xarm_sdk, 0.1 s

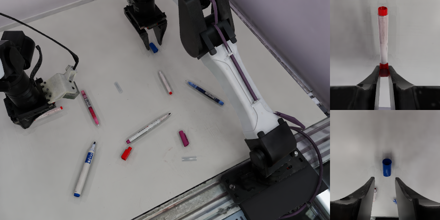R 467 -245 38, -1 -1 -100, 5 -100 0, 34. L 376 148 38, 5 -1 -100, -100 0 -5, 12. Camera -110 6 718, 45 -23 -86, -46 -89 0
right.set_servo_cartesian([466.7, -244.5, 38.1, 179.7, 0.3, 2.9])
right.set_gripper_position(335)
left.set_servo_cartesian([375.6, 148.0, 37.5, -177.0, -0.6, -90.3])
left.set_gripper_position(118)

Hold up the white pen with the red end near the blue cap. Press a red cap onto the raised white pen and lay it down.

right.set_gripper_position(331)
left.set_servo_cartesian([363.4, 158.7, 17.8, -180.3, 0.0, -89.7])
left.set_gripper_position(0)
